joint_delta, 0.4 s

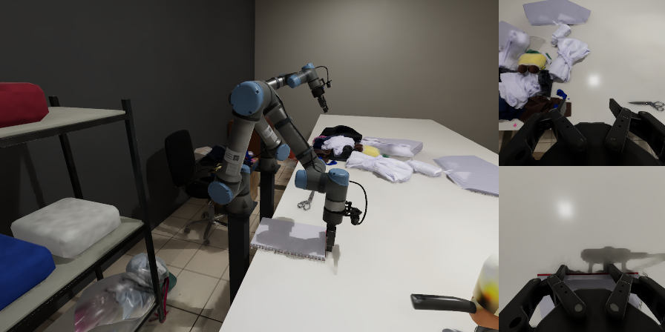R joints -95 -107 -124 -39 90 -7, 457 -478 3, 0 0 -100, 2 -100 0, 88. L joints -46 -53 -111 -84 71 41, 373 359 420, 48 0 -88, -2 -100 -1, 88. Camera 418 -1400 665, -29 89 -35, 95 31 0

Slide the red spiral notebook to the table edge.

R499519476505500495500
